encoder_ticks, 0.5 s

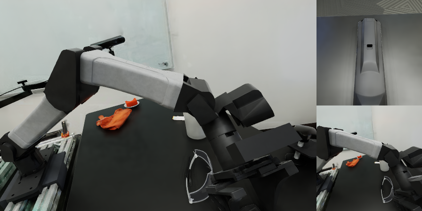R joints -31 151 128 -38 44 52, 450 -377 12, -6 -77 -63, -100 8 0, 66. Camera 277 -488 335, 27 87 -41, 92 -36 -16
1697,3767,3499,1611,2547,2643,66

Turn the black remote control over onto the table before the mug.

1696,3771,3506,1607,2544,2646,10
